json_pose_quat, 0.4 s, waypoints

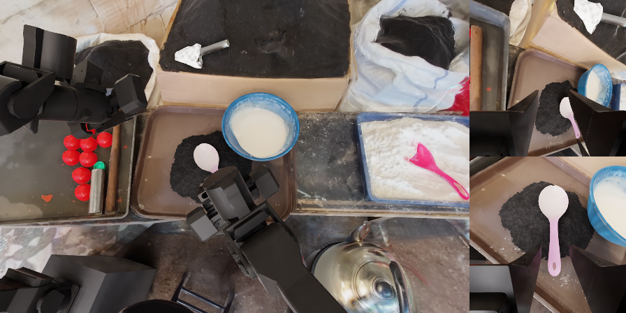R 312 32 73, 49 40 -78, 75 -64 14, 36. L 396 261 155, 50 -29 -81, 35 -79 50, 40. Camera 176 -31 628, 36 11 -92, 29 -96 0
{"right": {"position": [0.312, 0.032, 0.073], "rotation": [0.076, -0.846, -0.416, -0.325], "gripper": 0.036}, "left": {"position": [0.396, 0.261, 0.155], "rotation": [0.214, 0.922, 0.238, 0.217], "gripper": 0.040}}

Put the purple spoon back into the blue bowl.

{"right": {"position": [0.322, 0.039, 0.055], "rotation": [0.081, -0.842, -0.420, -0.328]}, "left": {"gripper": 0.041}}
